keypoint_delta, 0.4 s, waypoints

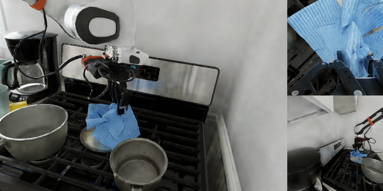R -58 320 551, 2 100 -2, -51 3 86, 38. Camera 474, 4 43 90, 100 -10 0

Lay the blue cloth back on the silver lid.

R503518503476501537514498472
